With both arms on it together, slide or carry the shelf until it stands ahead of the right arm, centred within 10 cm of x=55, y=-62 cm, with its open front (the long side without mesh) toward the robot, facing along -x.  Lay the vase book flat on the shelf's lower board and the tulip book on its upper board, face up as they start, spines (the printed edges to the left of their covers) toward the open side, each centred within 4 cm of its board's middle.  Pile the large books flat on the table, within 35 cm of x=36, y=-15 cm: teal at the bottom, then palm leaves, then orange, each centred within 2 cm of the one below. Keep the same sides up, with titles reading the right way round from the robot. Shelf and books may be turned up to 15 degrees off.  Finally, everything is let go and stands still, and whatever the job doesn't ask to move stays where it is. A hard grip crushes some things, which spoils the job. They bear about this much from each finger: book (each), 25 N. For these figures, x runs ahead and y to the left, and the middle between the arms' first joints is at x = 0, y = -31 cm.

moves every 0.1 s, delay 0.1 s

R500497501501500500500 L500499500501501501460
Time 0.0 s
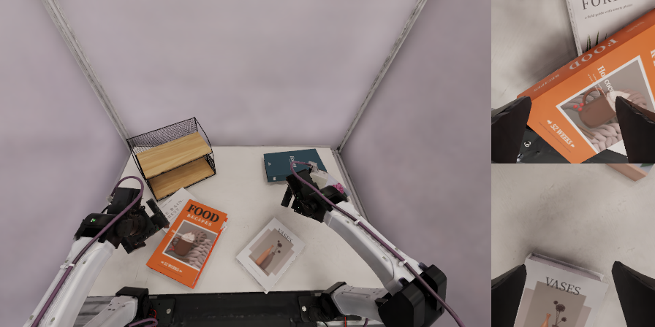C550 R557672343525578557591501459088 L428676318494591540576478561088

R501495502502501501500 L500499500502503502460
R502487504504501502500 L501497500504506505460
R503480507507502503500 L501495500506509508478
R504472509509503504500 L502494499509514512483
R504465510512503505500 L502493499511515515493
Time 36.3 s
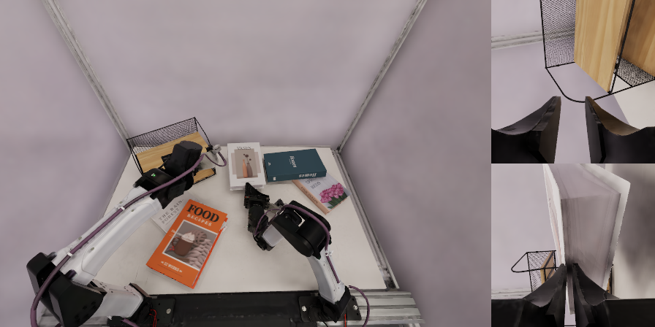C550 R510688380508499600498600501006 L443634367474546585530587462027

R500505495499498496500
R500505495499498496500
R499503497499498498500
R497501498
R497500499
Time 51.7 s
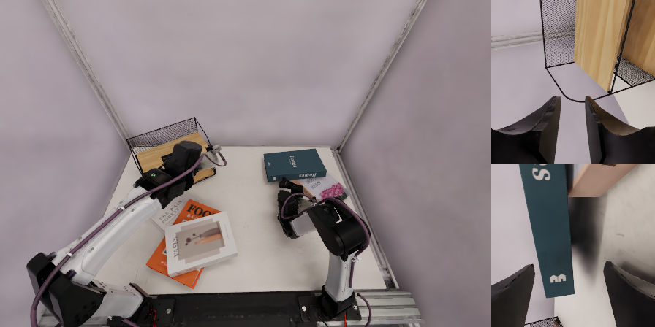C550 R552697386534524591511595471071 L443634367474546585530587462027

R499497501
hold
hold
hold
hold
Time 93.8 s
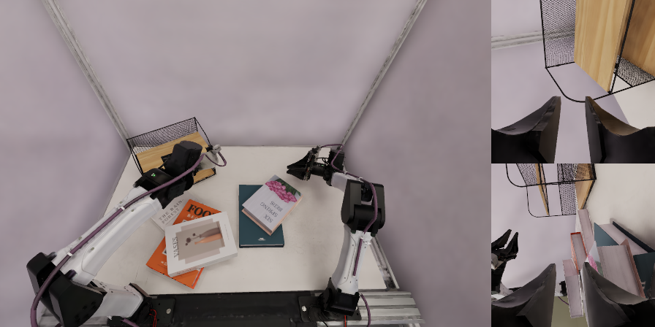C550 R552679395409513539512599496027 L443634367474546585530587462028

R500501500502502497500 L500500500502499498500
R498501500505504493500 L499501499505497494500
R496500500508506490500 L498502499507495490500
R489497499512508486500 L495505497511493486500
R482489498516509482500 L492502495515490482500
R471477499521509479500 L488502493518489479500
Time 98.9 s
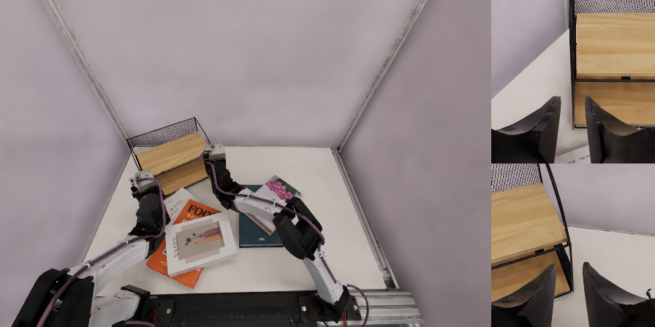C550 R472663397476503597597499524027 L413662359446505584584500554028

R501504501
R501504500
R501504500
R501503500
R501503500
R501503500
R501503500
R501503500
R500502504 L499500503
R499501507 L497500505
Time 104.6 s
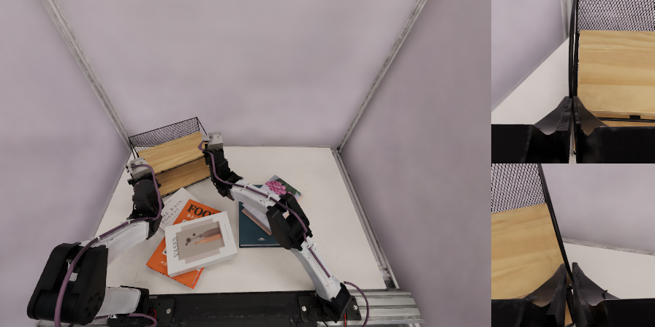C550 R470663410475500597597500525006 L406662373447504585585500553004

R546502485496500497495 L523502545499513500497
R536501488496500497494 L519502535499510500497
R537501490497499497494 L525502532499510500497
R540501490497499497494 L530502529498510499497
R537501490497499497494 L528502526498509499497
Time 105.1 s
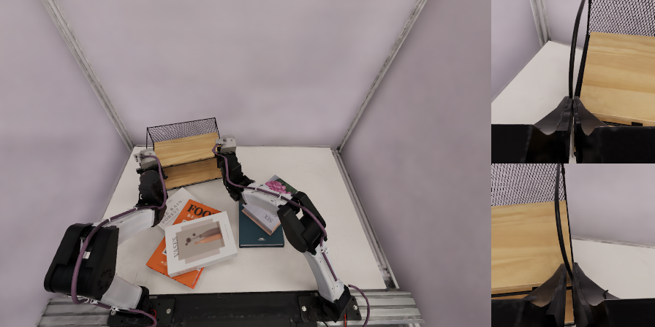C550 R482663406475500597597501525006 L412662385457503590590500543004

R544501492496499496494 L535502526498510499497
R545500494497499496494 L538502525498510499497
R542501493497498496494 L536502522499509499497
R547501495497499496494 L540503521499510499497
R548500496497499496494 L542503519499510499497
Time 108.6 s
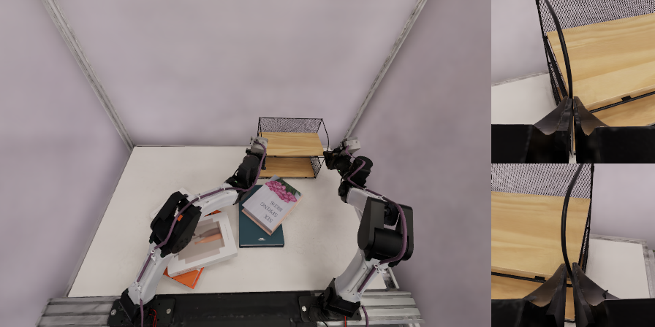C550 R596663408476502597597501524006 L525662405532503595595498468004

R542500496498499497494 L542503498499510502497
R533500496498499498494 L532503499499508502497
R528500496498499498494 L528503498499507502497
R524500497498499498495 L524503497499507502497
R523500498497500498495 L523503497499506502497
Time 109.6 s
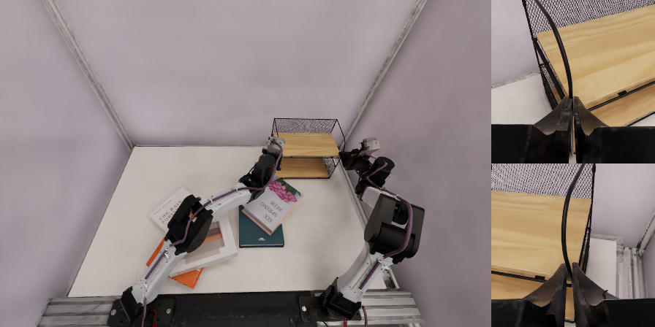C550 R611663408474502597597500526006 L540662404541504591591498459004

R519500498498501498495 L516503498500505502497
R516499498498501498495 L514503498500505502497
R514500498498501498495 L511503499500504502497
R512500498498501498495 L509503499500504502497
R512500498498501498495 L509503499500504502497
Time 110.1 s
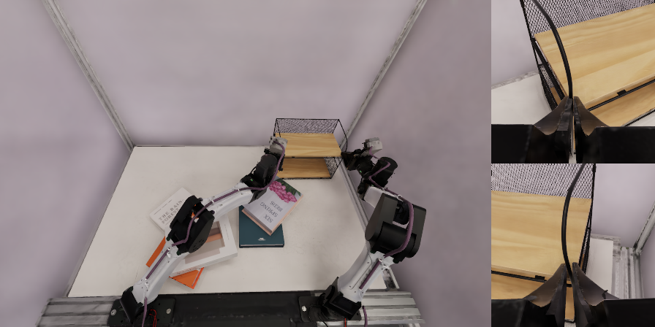C550 R613663407474502597597500526006 L542662404542503591591498458004

R512500498498501498495 L509503499500504502497
R512500498498501498495 L509503499500504502497
R510500498498501498495 L508503499500503502497
R507500498 L504503499500502502497
R504500499 L501503500
L499503501
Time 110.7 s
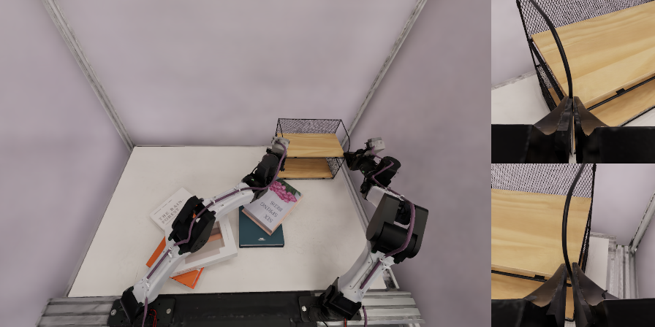C550 R615663407474503597597499526006 L545662404545503589589498455004

L498503501
L498503501
L498503501
L499503500
L499503500
L499503500
L498503501
L498503501
R500500500499501500531 L499503501500499502533
R500500500499501500531 L499503500500500502533
R500501500500500500527 L499502500499500500528
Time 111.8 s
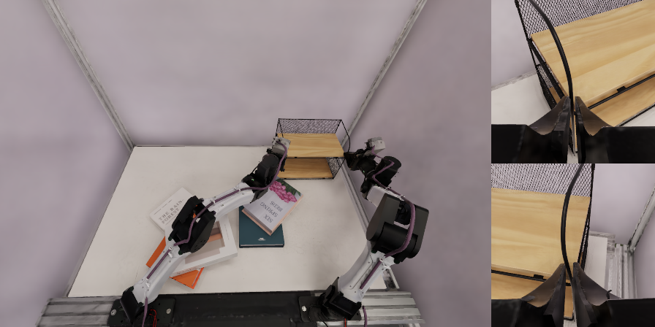C550 R619665407479506598598501521033 L545665404545508589589504454034

R489496502502496499500 L501491500501499494500
R484494502503494498500 L501489499501499493500
R486495500503494498500 L500489498501500493500
R489495492503495498500 L495489492501499493500
R490495484503494498500 L492489485501499493500
R487495486503494498500 L492489485500499494500
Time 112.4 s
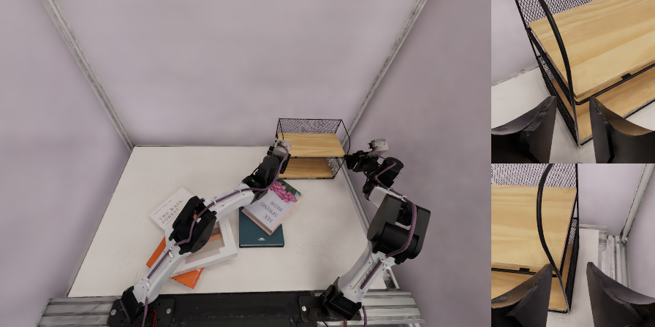C550 R620666406481507598598502519035 L544672403545512589589506454036

R488493482503494498500 L492469484503499490500
R487490484504493497500 L496442484507500486500
R484492483504492497500 L495434483508500484500
R484492484504492497500 L496433484509500484500
R484494486504492497500 L497437486509499484500
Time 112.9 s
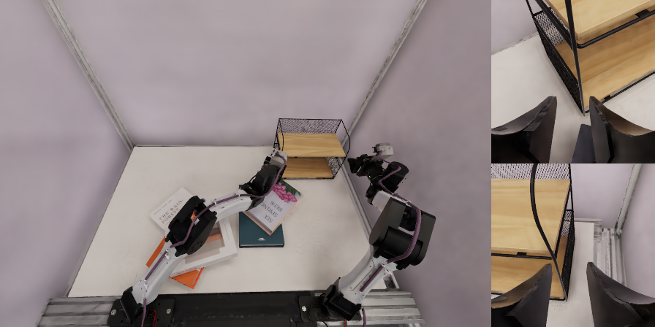C550 R623665400483507598599502517035 L540678398544518588588508454036

R483494489504491497500 L498444489508499485500
R482494490504491497500 L499449489507499486500
R483494489504491498500 L498450489507499486500
R482494488503491498500 L497448488507499486500
R482494490503492498500 L498445490507499485500
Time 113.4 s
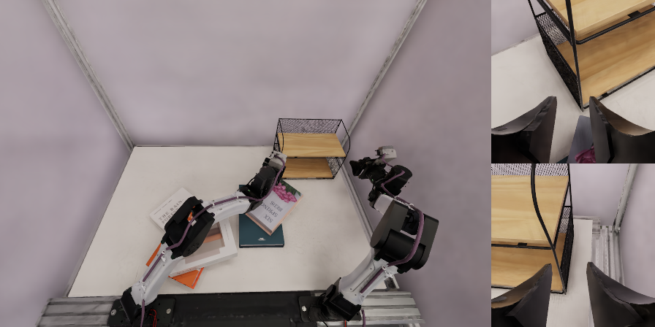C550 R624665397483507598599502517035 L539678395544517588589508454036

R482494493503492497500 L499443493507499485500
R481495496503492498500 L500444495507500485500
R481497497503491498500 L500447495507500486500
R481498497503491498500 L501450495507500486500
R481498497503492498500 L501450495507500486500
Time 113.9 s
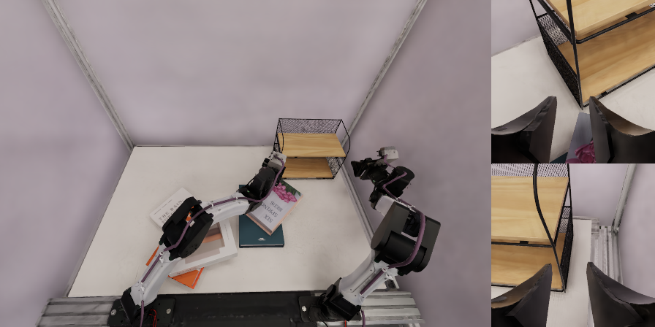C550 R624664396482506598598501518035 L539676394544516588589507454036

R483498497502493498500 L501451496506500487500
R488496499502495498500 L502458497505500488500
R493494500502496498500 L501474498503500492500
R495496501 L501494500501499496500
R497500501 L501510501
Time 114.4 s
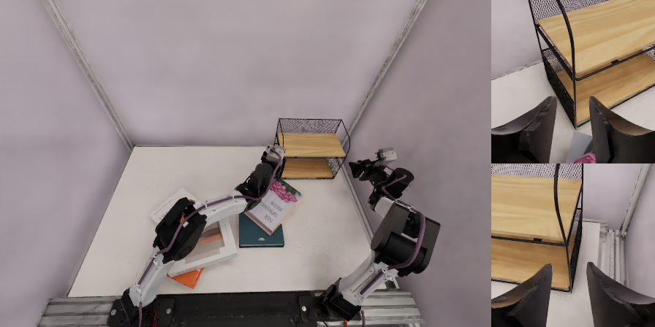C550 R620663394476504597597499524035 L539659393545502589589499455036

R499502501 L501516501498500503500
R500502501 L501516501498500503500
R500502501 L501516501498500503500
R501502501 L501516501498500503500
R501502501 L501515501498500503500
R501502501 L501515501498500503500
R502502500 L501514501498500503500
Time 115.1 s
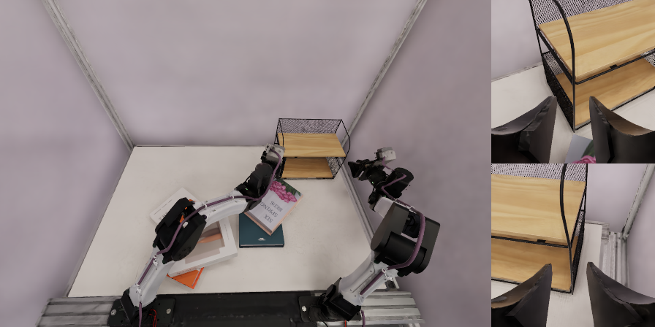C550 R620663395476504597597498524035 L539660393545502589589499455036

R501502500 L501511501498500503500
L500506500
hold
L500497500
L500496500
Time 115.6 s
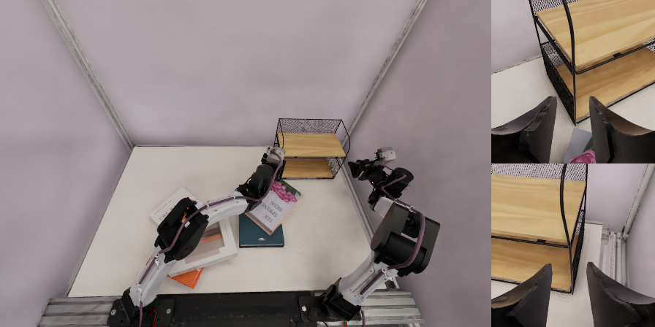C550 R620663395476504597597498524035 L539664393545506589589500455036

L500495500
L500495500
L500495500
L500495500
L500495500
L500495500
L500495500
R499503499498500502540 L495495502500499499500
R497506498497499503540 L490494504499498500500
R492513495494498506536 L476492507495495501500
R487518492491496509508 L462489510492491503500
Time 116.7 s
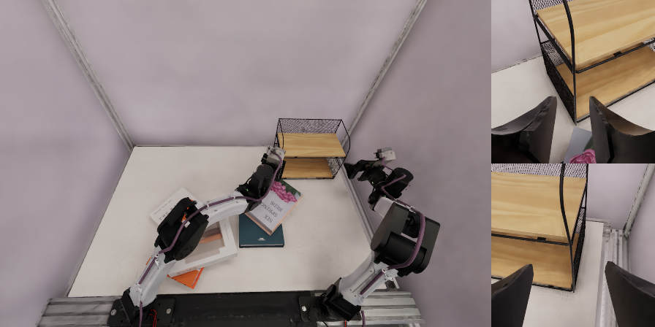C550 R619665394476506597597501525076 L539665393544508589589501455036

R487517492491496509505 L462486509493492502500
R483518489490495511500 L452479510493489501500
R480518487489495512500 L448478508492488500500
R477519485488494513500 L445483505490487501500
R475518483488494514500 L442485503489487502500
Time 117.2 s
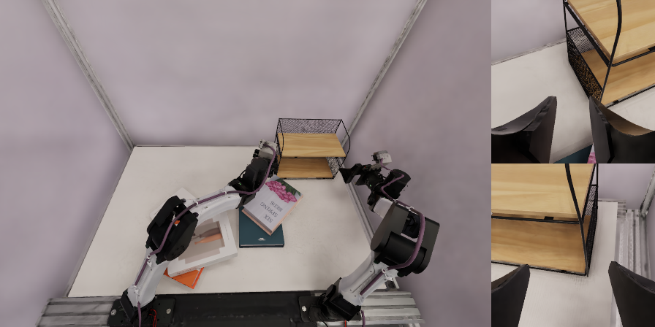C550 R616673391471515595595513527080 L526663395534518592594501465036

R474516482488493515500 L440488501489486502500
R473516481488493515500 L439490499489486503500
R473516481488493516500 L439492496489486503500
R472515480488493516500 L440493493489486503500
R472514479488494517500 L440494491489486503500
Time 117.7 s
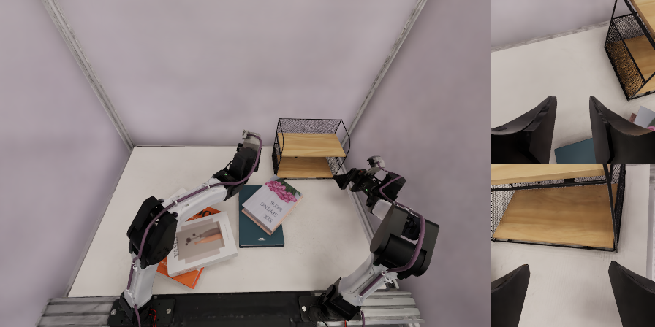C550 R608680385463524590591531529080 L507659395520530593598501478036

R471512479488494517500 L440494489490486503500
R471510479488494517500 L440495487490486503500
R471509479488494517500 L439495485490486503500
R470509478488494517500 L440495483490486503500
R470508477488494517500 L440496481491486503500
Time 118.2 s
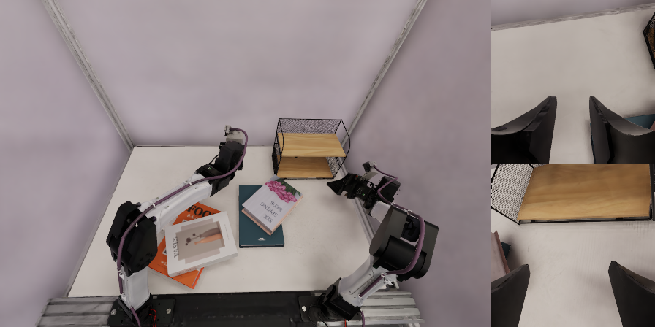C550 R601685378455530584583549526080 L489656391506541591600503492036

R470508476488494517500 L441497479491486503500
R470506476488494518500 L442498477491486503500
R470505476488494518500 L443498476491485503500
R470504476488494518500 L443498475491485503500
R470503476488494518500 L443499473491485504500
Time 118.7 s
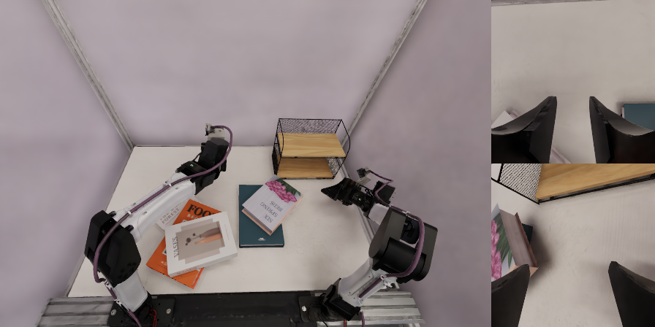C550 R593689371447535577573565521080 L472654383493550586600506505036

R470501476488495519500 L443500471491485504500
R470501476488495519500 L443501469492485504500
R470500476488495519500 L444501467492486505500
R470499476489495519500 L445501466492486505500
R471498476489496519500 L447500466492486505500
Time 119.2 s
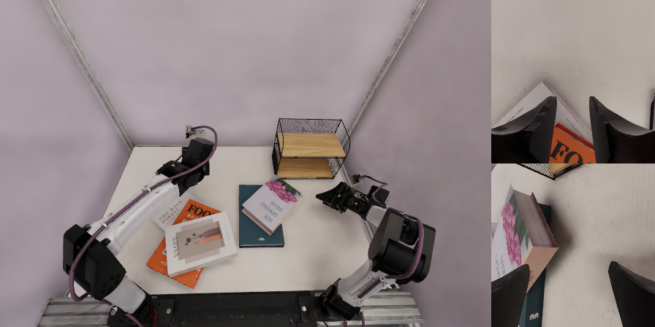C550 R585692364439536570561579512080 L455653373480557580598511517036

R471497476488496520500 L448501465492485505500
R472496478488496519500 L448502463491485505500
R472495479488496519500 L448503461491485505500
R471496478488496520500 L449503459491485506500
R471496478488496520500 L450503458492485506500
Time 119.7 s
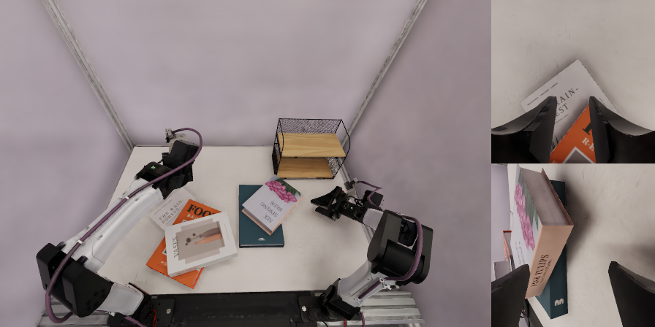C550 R576693357431535564547588501080 L441651362468562572594516529036

R473496479489497519500 L454503459492486506500
R478495484491497516500 L462504467493488505500
R480495487493498514500 L467504471494489505500
R483494490495498512500 L471505474494491505500
R483495491495498512500 L472506475495491505500
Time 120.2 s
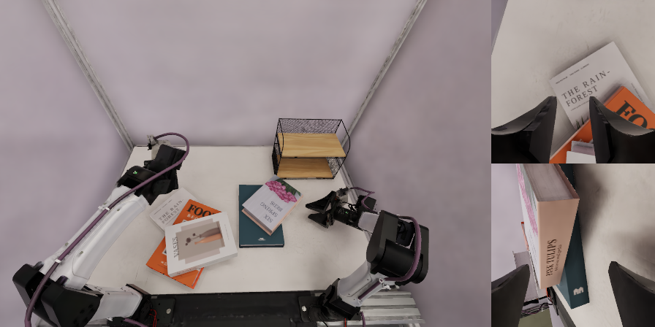C550 R570695351426533559534593489080 L431650352459565564591520537036

R486495493496498510500 L474504477496492504500
R488494495498498509500 L476503480497492504500
R489494495499498508500 L479502483497493504500
R491495495499498508500 L482503486497493504500
R491496496500498507500 L483504486497494504500
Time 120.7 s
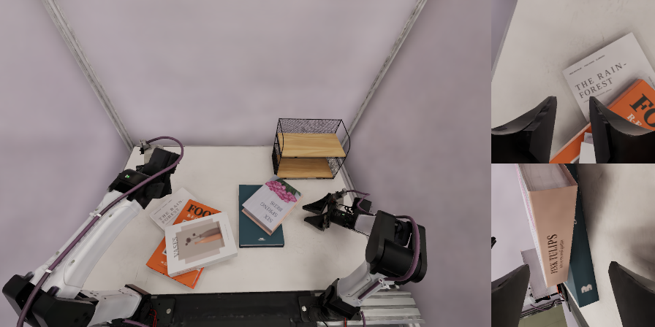C550 R566695350424532557529595485080 L427650347456566561589523540036

R490497497500498507500 L482504486497493504500
R488499497500497507500 L481503485497493504500
R489499497499497507500 L481502485498493503500
R492498498500498506500 L484502488498494503500
R495499497499498506500 L486502490498495503500
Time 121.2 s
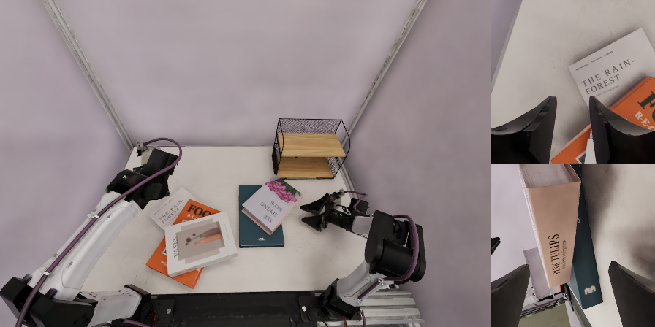C550 R564695350424530557527595485080 L425650344454567559588524541036

R495500496499498505500 L488503492498495503500
R496500496499498505500 L488503492498495503500
R496500496499498505500 L488503493499495503500
R496500496499498505500 L490503494499496503500
R497500496499498504500 L493502495499498502500
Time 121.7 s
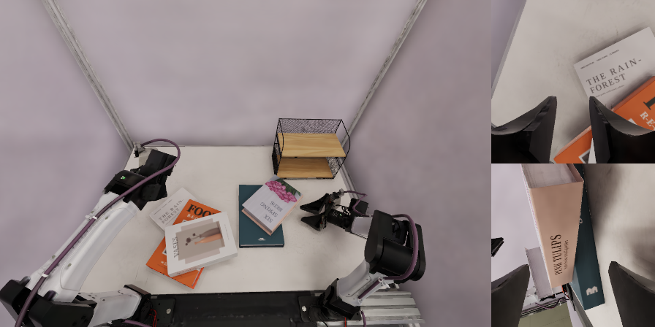C550 R563695349422528556524596485080 L423651343451567556586526544036

R498500498 L497500497
L499499499
hold
hold
hold
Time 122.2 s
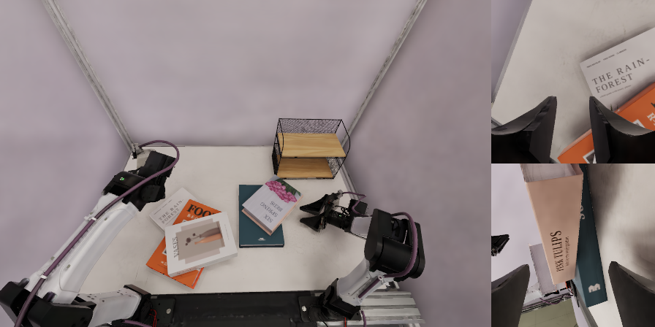C550 R563695349421526555522596485080 L422651342450566556585527545036

R499500502
R497501503
R493502507
R490503510
R486503514
R485502518499503498500
R485502521500504497500
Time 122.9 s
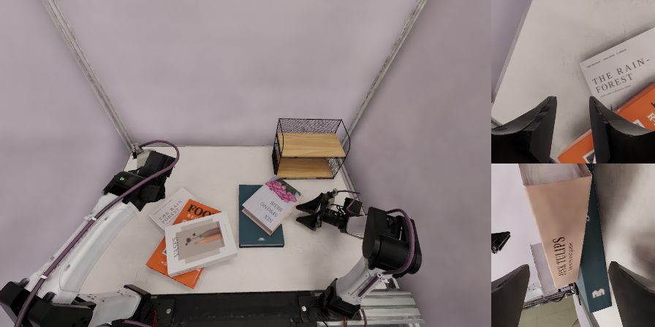C550 R557695350418525552520597485080 L422651342450566556585527545036

R487502522500505497500
R492502520500506497500
R495502519500506497500
R497502517500506497500
R497502516501506497500
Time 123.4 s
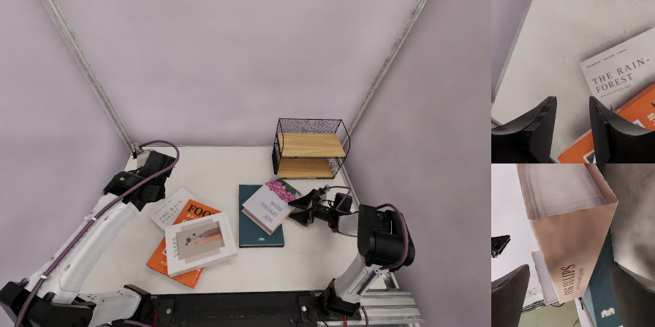C550 R551695354418525552520597485080 L422651342450566556585527545036

R497502516501506497500
R498501516501505497500
R499501515501505497500
R499501515501505497500
R501500515502505497500
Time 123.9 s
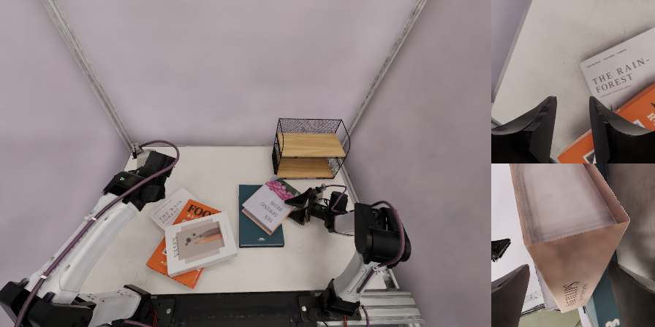C550 R548695356418526552520597484080 L422651342450566556585527545036

R503500514502505497500
R505499513502505497500
R505499513502505496500
R505499512503505496500
R505499512503505496500
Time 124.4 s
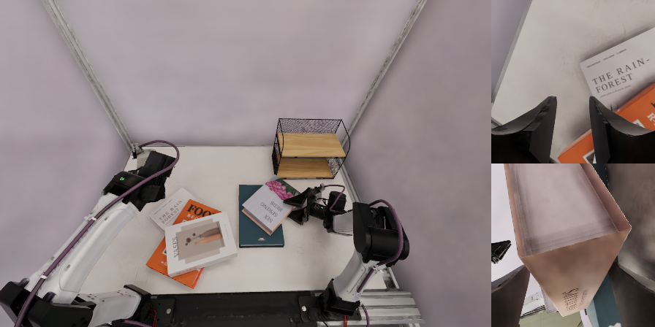C550 R547696357419526552520596483081 L422651342450566556585527545036

R505498511503504497500
R504497509502503498500
R502497506
R501496505
R500497502
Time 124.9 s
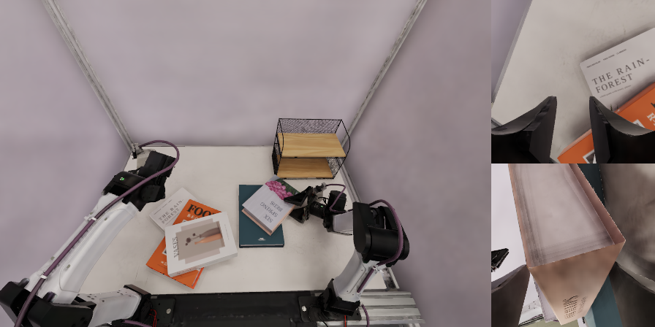C550 R549696359422528556522596483081 L422651342450566556585527545036

R500498500
R500498500
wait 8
R499499499500499500494
R499499499500499500494
R499499499500499500487
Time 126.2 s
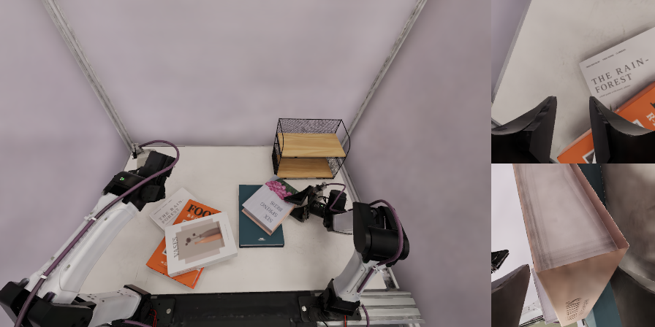C550 R549696360422527556522596484076 L422651342450566556585527544036

R499500498500499500487
R499500498500499500487
R499500498500499500487
R500500499501499500487
R500500499501500500487
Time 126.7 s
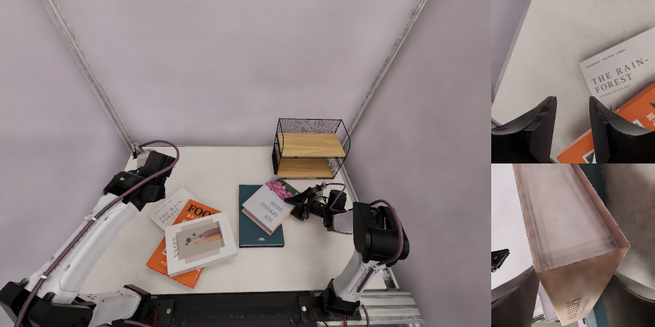C550 R548696360421528555522596483054 L422651342450566556585527544036

R500499500501500500487
R500500500501500500487
R500500500501500500487
R500500500501500500487
R500500500501500500488
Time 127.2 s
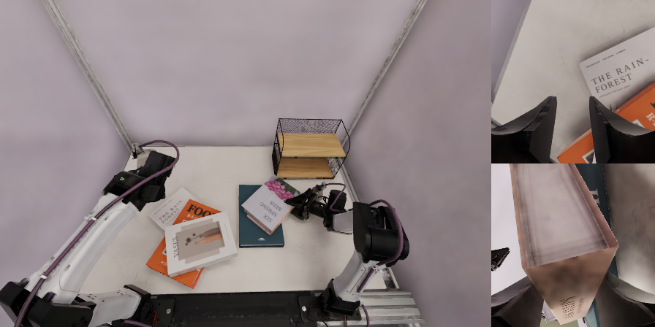C550 R548695359421527555522596485045 L422651342450566556585527544036

R501501500500501500494
R501502500499501499494
R501503500499501499494
R501503500499501499504
R501502499
R501502499
R501498499500501502500
R500495500502501503500
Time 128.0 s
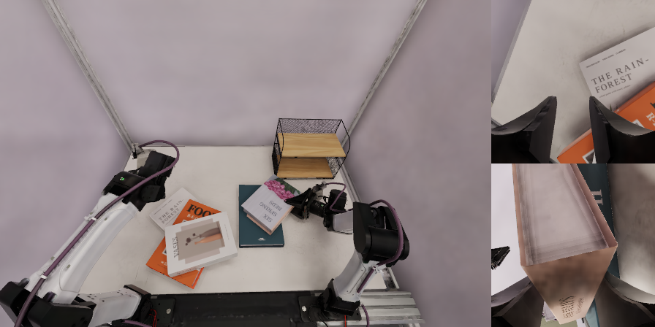C550 R548695360421526555522597486044 L422651342450566556585527544036

R501489500504501506500
R500484499506500509500
R500481498507500511500
R499479497507499513504
R499482496506498512504
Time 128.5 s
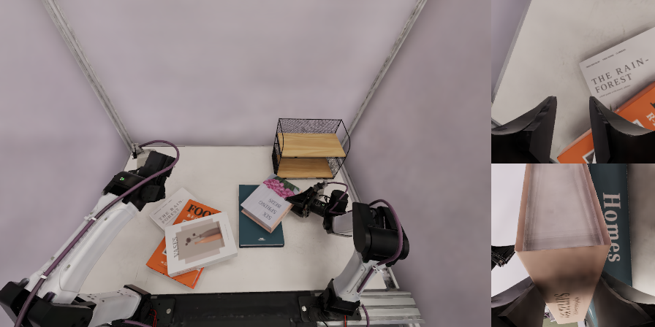C550 R548690360420517558515599493040 L422651342450566556585527544036

R500483496505498511500
R500487496504498508504
R500492496501498506500
R500497495499498505500
R500501495498499504500
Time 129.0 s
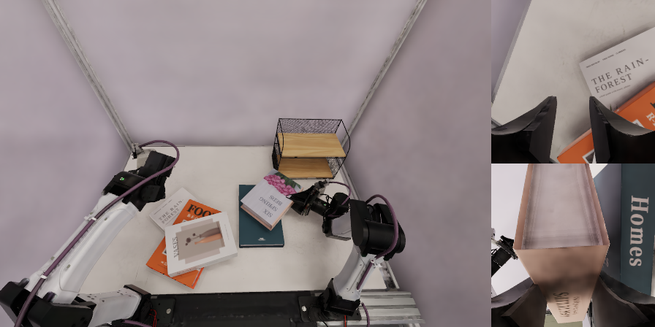C550 R548685361419507558508600499039 L422651342450566556585527544036

R501503496497499503500
R501505496497499503500
R501504497497499502500
R500503497
R500501498
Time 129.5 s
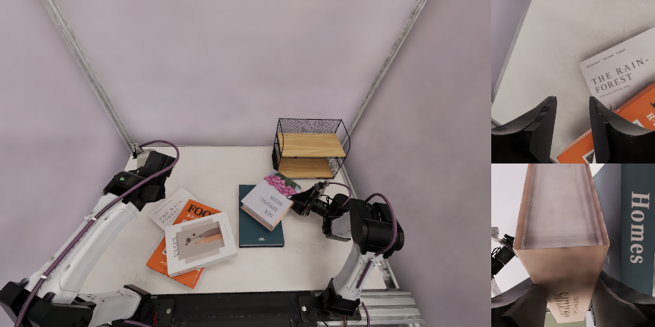C550 R548686360418506557505600497039 L422651342450566556585527544036

hold
hold
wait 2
R502493499
R505487498
R511472497500502500500
